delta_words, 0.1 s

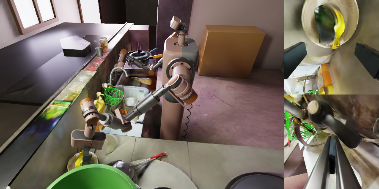R -244 749 1317, -26 62 -74, -54 55 64, 0. L -282 724 558, -31 93 21, -95 -28 -14, 78. Camera 1059, 0 56 83, 100 0 0

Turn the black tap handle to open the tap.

R right 5 up 10 away 8 tipaway 0 L right 0 tipaway 0 open 1
